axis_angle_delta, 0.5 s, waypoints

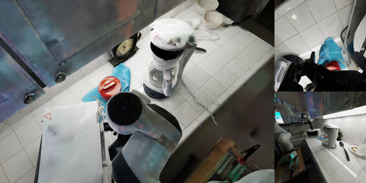R 458 135 239, 18 -9 -98, 51 86 2, 88. Camera 276 236 907, 34 -31 -89, -68 -73 -1

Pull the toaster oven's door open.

position: -1.5 4.6 -1.3; rotation: 0.58 0.76 -0.29 9.8; gripper: 8.8
